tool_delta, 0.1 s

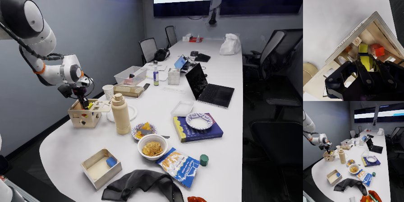R -457 530 801, -1 100 0, -68 0 73, 28. Camera 645, -2 53 85, 100 5 0

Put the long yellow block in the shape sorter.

R507513520500500503472
